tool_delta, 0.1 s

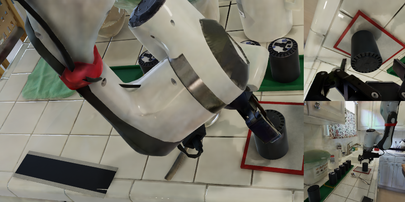R 13 620 494, 34 94 10, -26 -1 96, 88. Camera 708, -23 70 68, 95 31 0

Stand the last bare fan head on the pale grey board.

R525537453501501498499
